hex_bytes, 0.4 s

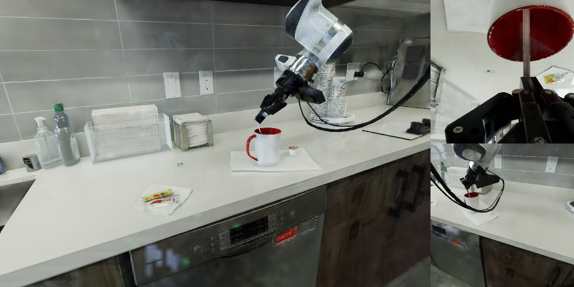R 135 155 717, -67 73 -9, 13 -1 -99, 6. Camera 314, -1 31 95, 100 5 0

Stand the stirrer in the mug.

7F9801804800800800FFF
